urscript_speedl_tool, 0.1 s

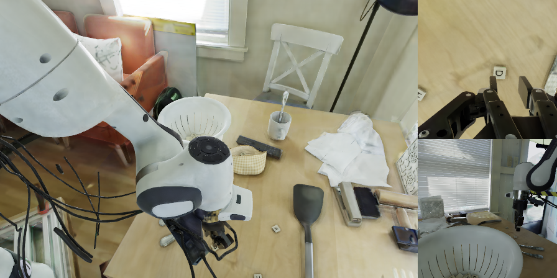R -4 623 264, 1 100 -1, -61 1 79, 31. Camera 688, -2 70 72, 100 2 0

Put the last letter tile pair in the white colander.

speedl(in_tool([-0.003, -0.004, -0.001, 0.00, 0.00, 0.00]), a=5)
rq_move(168)
